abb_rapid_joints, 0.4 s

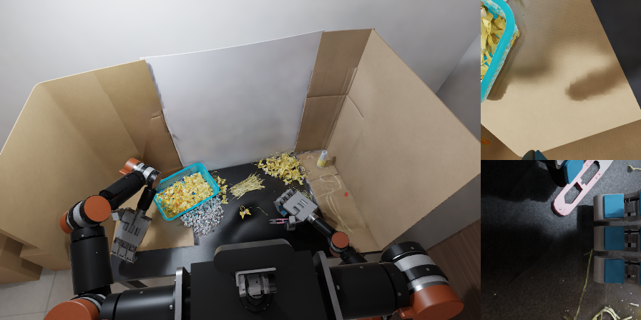R joints -108 91 -117 100 -108 9 -86, 402 -207 19, -2 -1 -100, -100 -4 2, 25, tips -99 -67 135, -94 -103 130, -68 -120 127, -43 -135 124. L joints -16 80 54 -57 56 -114 -7, 397 482 142, 59 0 -81, -81 1 -59, 145, tips -104 35 147, -157 205 127, -127 221 126, -94 234 127. Camera -110 30 1285, 57 -4 -82, -10 -99 -2
T_ROB_R: MoveAbsJ [-108.2,91.5,-117.3,100.4,-108.5,9.2,-86.0], vmax, fine, tool0;
T_ROB_R: g_MoveTo 24.9;
T_ROB_R: Set_thumb [-98.5,-66.6,135.2];
T_ROB_R: Set_index [-93.6,-103.0,130.4];
T_ROB_R: Set_middle [-68.4,-119.5,127.3];
T_ROB_R: Set_ring [-42.6,-135.3,123.8];
T_ROB_L: MoveAbsJ [-15.9,79.6,54.4,-56.8,55.6,-114.2,-7.1], vmax, fine, tool0;
T_ROB_L: g_MoveTo 144.6;
T_ROB_L: Set_thumb [-104.3,35.3,147.1];
T_ROB_L: Set_index [-157.0,204.6,126.9];
T_ROB_L: Set_middle [-126.8,221.4,126.3];
T_ROB_L: Set_ring [-94.5,234.4,126.6];

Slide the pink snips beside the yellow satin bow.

T_ROB_R: MoveAbsJ [-107.5,89.7,-118.2,101.2,-109.1,9.0,-84.6], vmax, fine, tool0;
T_ROB_R: g_MoveTo 28.1;
T_ROB_R: Set_thumb [-98.5,-66.7,135.1];
T_ROB_R: Set_index [-93.4,-102.7,130.2];
T_ROB_R: Set_middle [-68.2,-119.2,127.1];
T_ROB_R: Set_ring [-42.4,-134.9,123.5];
T_ROB_L: g_MoveTo 144.5;
T_ROB_L: Set_thumb [-104.5,35.5,147.1];
T_ROB_L: Set_middle [-126.8,221.5,126.2];
